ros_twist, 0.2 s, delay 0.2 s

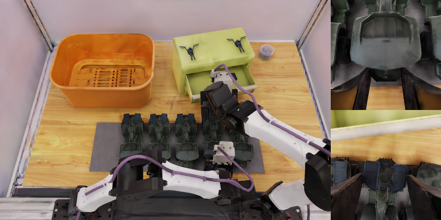R 315 -141 131, 71 3 -70, 6 -100 2, 64. L 154 -136 42, 88 -3 -47, -4 -100 -1, 42. Camera -183 21 969, 51 2 -86, 1 -100 -1

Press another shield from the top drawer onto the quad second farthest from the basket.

right_twist: {linear: {x: 0.001, y: 0.000, z: -0.020}, angular: {x: 0.00, y: 0.01, z: 0.02}}
right_gripper: {position: 0.050}
left_twist: {linear: {x: 0.000, y: 0.000, z: 0.000}, angular: {x: 0.00, y: 0.00, z: 0.00}}
left_gripper: {position: 0.029}
